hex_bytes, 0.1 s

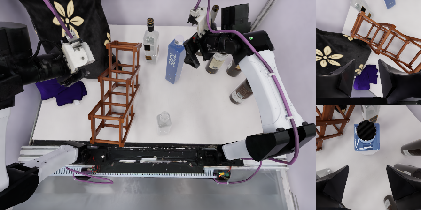R 134 544 399, -56 66 50, 66 0 75, 84. L -224 447 286, 54 60 59, 38 45 -81, 46. Camera 830, 0 94 33, 100 0 0

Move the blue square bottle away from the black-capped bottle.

8008008008008008000167978268E26E37EE87B723
